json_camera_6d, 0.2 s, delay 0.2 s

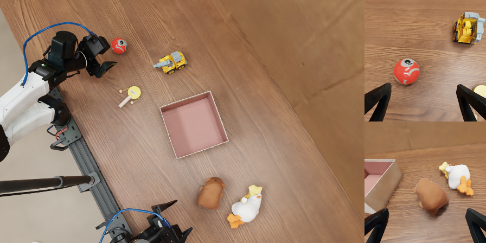R -3 292 937, 79 -41 46, 48 87 -4, 93. L -261 -234 1061, 62 -34 71, 56 82 -10, 80. Camera 1129, 1 -16 -99
{"right": {"position": [-0.003, 0.292, 0.937], "rotation": [0.386, -0.257, -0.886, 0.484, 0.874, -0.043], "gripper": 0.093}, "left": {"position": [-0.261, -0.234, 1.061], "rotation": [0.549, -0.458, -0.699, 0.561, 0.822, -0.098], "gripper": 0.080}}

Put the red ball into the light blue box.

{"right": {"position": [-0.003, 0.292, 0.937], "rotation": [0.386, -0.257, -0.886, 0.484, 0.874, -0.043], "gripper": 0.093}, "left": {"position": [-0.264, -0.260, 1.080], "rotation": [0.574, -0.417, -0.704, 0.488, 0.865, -0.115], "gripper": 0.080}}
